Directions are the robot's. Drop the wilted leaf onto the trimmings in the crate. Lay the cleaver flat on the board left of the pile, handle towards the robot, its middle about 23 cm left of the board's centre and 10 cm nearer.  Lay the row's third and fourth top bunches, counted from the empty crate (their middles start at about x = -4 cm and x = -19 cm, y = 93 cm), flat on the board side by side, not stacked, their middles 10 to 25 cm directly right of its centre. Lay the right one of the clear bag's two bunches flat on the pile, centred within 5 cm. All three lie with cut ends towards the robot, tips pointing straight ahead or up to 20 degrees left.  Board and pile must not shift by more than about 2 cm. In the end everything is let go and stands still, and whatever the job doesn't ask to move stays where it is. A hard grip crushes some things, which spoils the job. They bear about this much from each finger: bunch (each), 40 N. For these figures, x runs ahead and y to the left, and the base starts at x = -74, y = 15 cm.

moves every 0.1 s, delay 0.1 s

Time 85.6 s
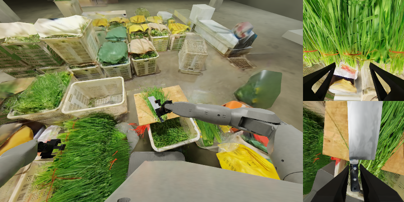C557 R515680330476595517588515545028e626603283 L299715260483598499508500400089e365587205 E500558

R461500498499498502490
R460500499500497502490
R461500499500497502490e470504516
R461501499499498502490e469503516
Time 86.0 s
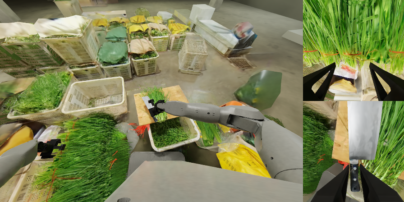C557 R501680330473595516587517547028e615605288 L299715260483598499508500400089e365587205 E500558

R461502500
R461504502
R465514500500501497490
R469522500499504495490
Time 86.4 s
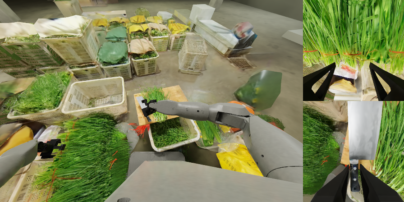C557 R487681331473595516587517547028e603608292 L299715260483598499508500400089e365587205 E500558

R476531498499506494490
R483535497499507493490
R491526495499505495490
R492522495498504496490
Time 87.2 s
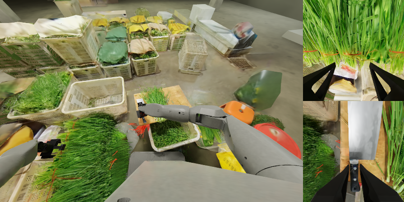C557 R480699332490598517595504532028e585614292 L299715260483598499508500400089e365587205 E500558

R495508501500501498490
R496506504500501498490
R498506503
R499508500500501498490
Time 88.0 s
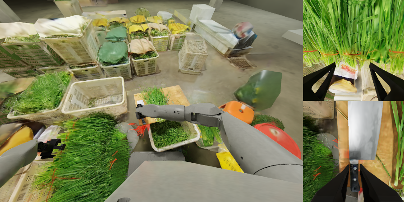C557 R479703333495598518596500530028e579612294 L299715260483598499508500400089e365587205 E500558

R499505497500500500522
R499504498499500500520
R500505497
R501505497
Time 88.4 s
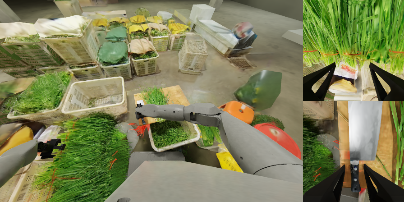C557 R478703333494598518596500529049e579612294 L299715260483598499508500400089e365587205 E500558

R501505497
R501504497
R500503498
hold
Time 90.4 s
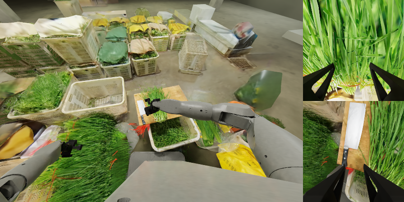C557 R499682334471595514588520544044e613605289 L318740260481598497508499400089e375605206 E500558

R537500508500502499500 L505527508
R538499509 L505522508
R538499510500502499500 L504519507
R537499510500503499495 L505512505501501498492
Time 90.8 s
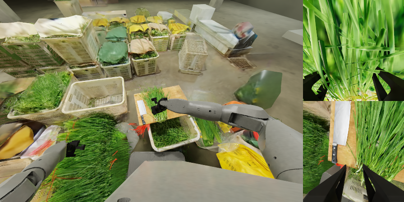C557 R513682336472595514589520542043e623601286 L318748261481598498508500400089e381614212 E500558

R537499510500503500495 L505506505501501498492
R537499509500502500495 L503502502500500499485
R539499509 L503502501499500499485
R538499510500502499500 L502502499499500499485
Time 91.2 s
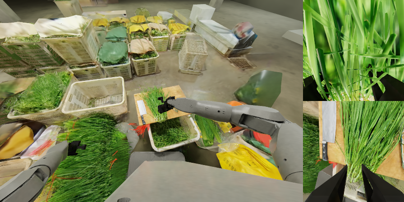C557 R527683339473595514590520539036e631598282 L318750263482598500508502400068e383616214 E500558

R537499510 L503502499499500499485
R536500511500502498500 L502502499499501500485
R537502512500502498500 L501502499499500500485
R536503514499501498495 L500501500500500500485
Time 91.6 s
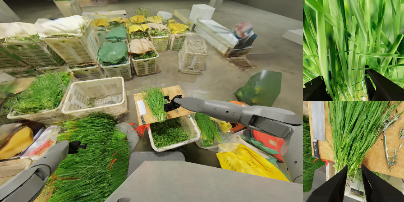C557 R539683342474596514591519538036e638594279 L319750264483599500508501400053e383616214 E500558

R538504515499501497495 L500501500500500500485
R537505517500501496500 L499492500500500499492
R535506517500500497500 L500484500500500498492
R534508517499500496500 L498472497500500497492
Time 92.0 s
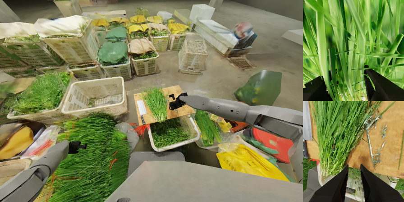C557 R552685348477597512591516538031e641592277 L323749262486599498507499400053e381613212 E500558

R534509518499500495500 L490461501501500497490
R532510520499499495500 L484454503501500498490
R530510521499498496500 L482454503501500499490
R530511522499498495500 L488456504502500498490
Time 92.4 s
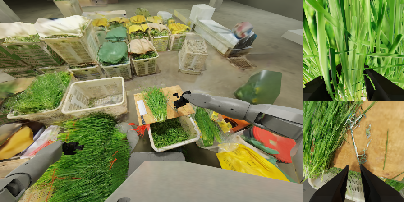C557 R566689355484598509591511539031e642590278 L321735261492600498508498400053e373601205 E500558

R527510522499498495500 L493458503501500497490
R526510521500498495500 L495460502501501496490
R524509520500498495500 L492462501501501497490
R517505514500499497500 L492473503
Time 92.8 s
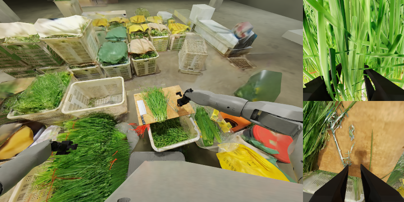C557 R577694362490599507591506542031e639589281 L323722261499600499507499400053e366587203 E500558

R513504512500499497500 L491480505501500500490
R513504512500499497500 L496485506
R512505511500498497500 L497485507
R510504510 L497486508502501499490
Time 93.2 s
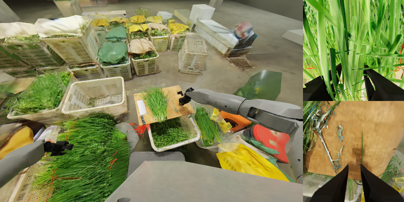C557 R582696366494600507590503544031e637589283 L321716260500600498508498400053e363580203 E500558

R507502508e497505500 L495489508
R506501507500500499500e497506500 L495493507
R505502505 L495495507
R506506502499499498500 L496496508
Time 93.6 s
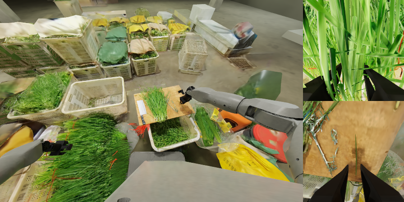C557 R585695370495600507590502544031e636589284 L321715260501600498507498400053e362577203 E500558

R506506502 L497496508
R505503504 L497496508
R503502504 L497497506
R503502503 L497498504
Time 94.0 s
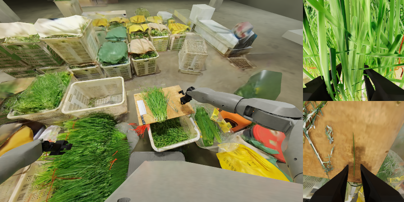C557 R587698369496600505589501545031e635590284 L321714261501600499507499400053e362577203 E500558

R501501502 L499500502
hold
R499499502
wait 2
R500506500500499499500
R499512498
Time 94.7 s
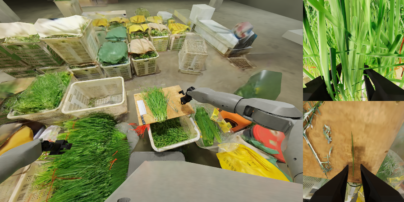C557 R588698370497600505589500545031e635590285 L321714261501600499507499400053e362577203 E500558

R498517497500498500500
R497519497
R499516496e495515496
R500513495e496515494
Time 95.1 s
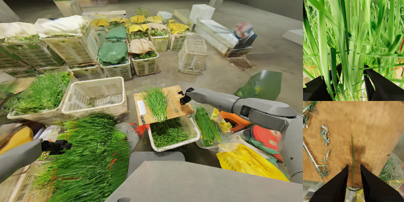C557 R587703371497600507588499547031e633592285 L321714261501600499507499400053e362577203 E500558

R499513494
R502513495
R501507498500500499495
R499504498500500500495
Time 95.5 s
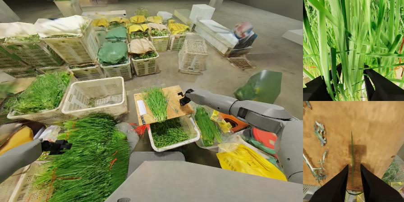C557 R587705370497600506588500547029e632595284 L321714261501600499507499400053e362577203 E500558

R499503498499500500492
R500503498499500500492
R499503499500500500492
R499503498500500500492
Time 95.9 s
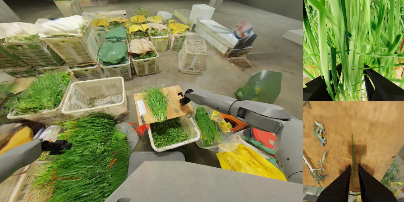C557 R587705370497600506588500547017e631595284 L321714261501600499507499400053e362577203 E500558

R500502498500500500493
R500502498500500500494
R501502499500500500495
R500501500500500500495
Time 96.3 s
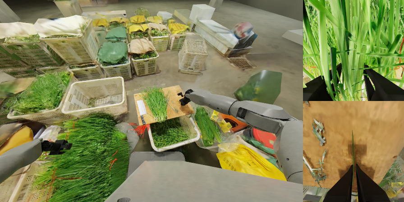C557 R587706369497600506588500547004e631595284 L321714261501600499507499400053e362577203 E500558

hold
hold
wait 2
R500496500
R500490500
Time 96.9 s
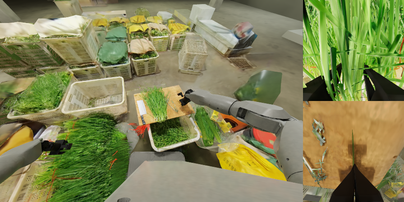C557 R587706369497600506588500547000e632595284 L321714261501600499507499400053e362577203 E500558

R500483500
R502478502
R503478504
R502479506
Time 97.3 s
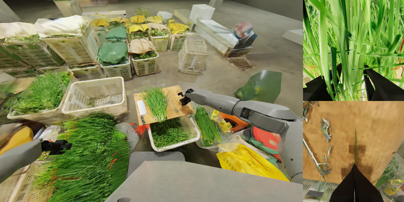C557 R587700368497600506588500547000e634592283 L321714261501600499507499400053e362577203 E500558

R501487504
R501495502
hold
hold
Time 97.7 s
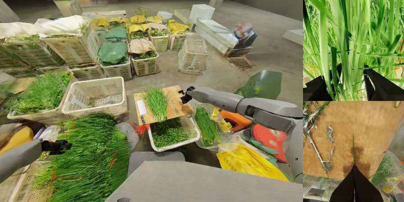C557 R587696369497600507588499547000e636589284 L321714261501600499507499400053e362577203 E500558

hold
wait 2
R500509499500500500517
R501517498501500500517
R500514499501500500511
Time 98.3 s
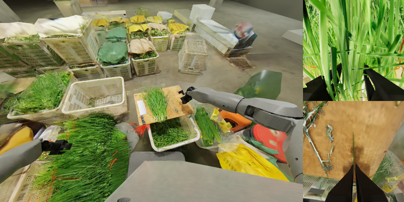C557 R587698370497600507588499547015e636590284 L321714261501600499507499400053e362577203 E500558

R499515497500500501514
R498514498500500501514e496514496
R500513500501500500508e495514496
R499514496
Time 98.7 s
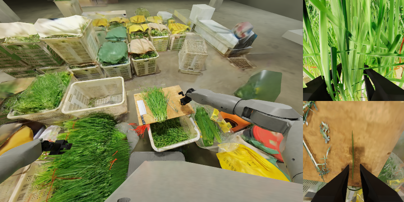C557 R587702370497600509588499547029e634592283 L321714261501600499507499400053e362577203 E500558

R499513497
R499510499
R499509501
R499509501
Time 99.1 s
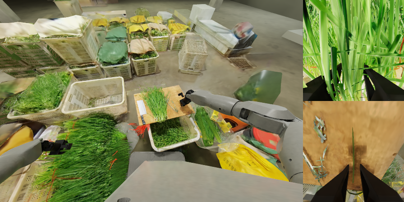C557 R587706368496600507588500547029e633594283 L321714261501600499507499400053e362577203 E500558

R500507500
R499505500
R499503500
R499502501
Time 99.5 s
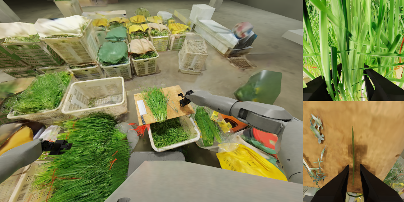C557 R587707368496600507588500547029e632595283 L321714261501600499507499400053e362577203 E500558

hold
R499502500
R499502500
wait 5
R500501500500500500495
R500501500500500500495
R500501500500500500492
R501501501500500500492
R501501501500500500492
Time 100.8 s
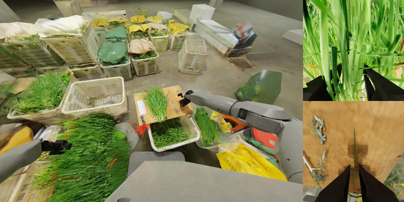C557 R586707368495600506588501547018e632595283 L321714261501600499507499400053e362577203 E500558

R503501501501500499492
R504501502501500499494
R503501501500500499495
R502501500500500500495
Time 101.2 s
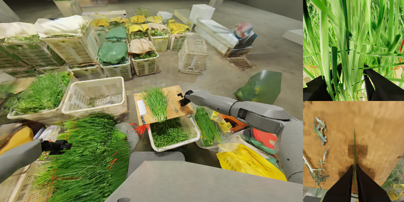C557 R586707368495600507588501547007e632595283 L321714261501600499507499400053e362577203 E500558

R503501500500500499495
R502501500500500499495
hold
R502501501
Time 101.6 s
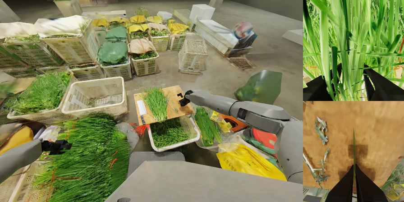C557 R586707368495600507588501547005e632595283 L321714261501600499507499400053e362577203 E500558

R501496500500500500506
R501491500
R501483500
R497477499
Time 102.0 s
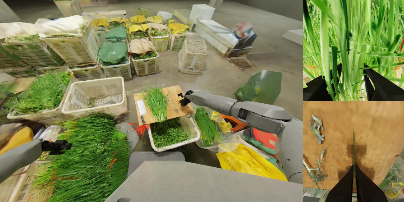C557 R588706367498600507588498547005e633594283 L321714261501600499507499400053e362577203 E500558

R495476501
R493477503
R494486502
R494494500
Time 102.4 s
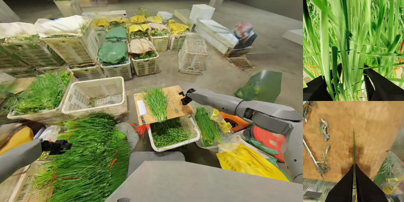C557 R588699368498600508588498547005e636592282 L321714261501600499507499400053e362577203 E500558

R494497499
R494497499
R494497499
R494497499
R496498500
R498499500
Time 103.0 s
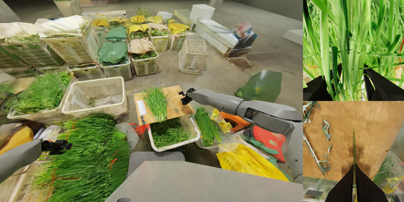C557 R588699368497600507588499547005e636592282 L321714261501600499507499400053e362577203 E500558

R499499501
hold
hold
R498500492 L502496504499495499490
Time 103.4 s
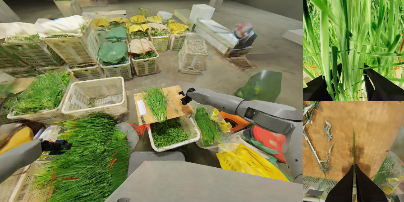C557 R587699368497600507588499547005e637591282 L321714261501600499507499400053e362577203 E500558

R496500483500498501500 L506492508499491498490
R495500473500496501500 L509487516500487496490
R496501466500496501500 L509483519499484495490
R496502461500496501500 L511482520499483495490
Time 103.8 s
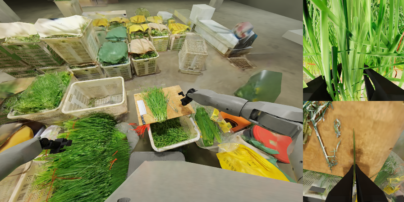C557 R584695361495600508586500551005e642590278 L323709266506600498526497403053e361575204 E500558

R496503460500497501500 L512483521500483495490
R495502462500497501500 L514482521500483494490
R493502462499496501500 L514482520500483494490
R492503463500495502500 L515482519500484495490
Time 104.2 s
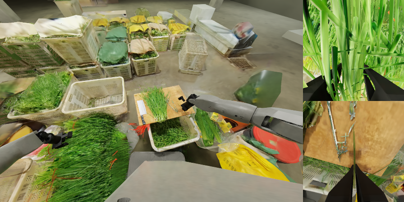C557 R582695346493599508583501555005e648589271 L328702275514599502550495413053e360572206 E500558

R491504464500495502500 L517482520500484495490
R491506463500496501500 L519483519500484494490
R490507463500496500500 L520483520501484494490
R487507463500495501500 L521483521501485495490
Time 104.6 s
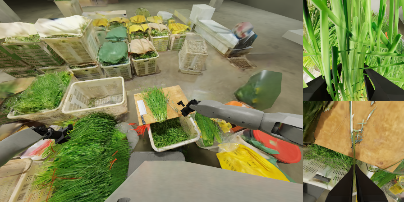C557 R578695333490599508580503560004e653589265 L336695283521598507569491428053e359567208 E500558

R485508464500495502500e506510483 L522483521501486495490
R485510466500496502500e504512483 L523483522502487495490
R485513463500496501500 L524484522502487496490
R483514463499495501500 L524486520501489496490
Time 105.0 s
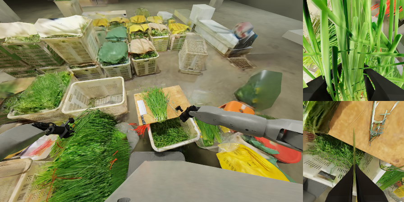C557 R572697321488599508576504565005e655591260 L344688293524596515582488444053e358560211 E500558

R481513466500495501500 L526485521502490496490
R480512470501495501500 L527486522503490496490
R480513469500495502500 L528486522502491496490
R481512472500495502500e497516489 L528488521501492496490
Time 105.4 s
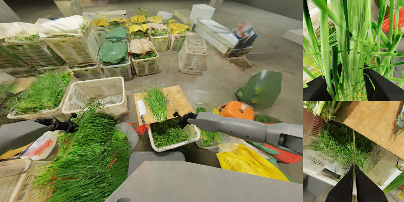C557 R565701309486599508571505570005e655594257 L353683301526594521589485457053e357555214 E500558

R485510477500496501500e497516489 L530488522502493496490
R492508483499498501535 L532487524503494496490
R497507489498499500535 L533488525503494496490
R499503498500500500523 L532489524503495497490
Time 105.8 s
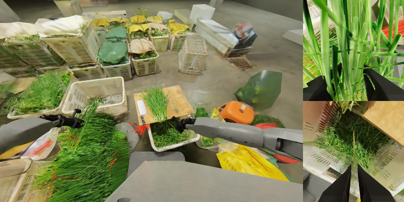C557 R562704303484598508569505573035e654597254 L363679309526593525593483466053e358556214 E500558

R499502501500500500505 L534490523503496496490
R500502500 L536492521502497496490
L536492522502498496490
R508501500501502500500 L536491523503499496490
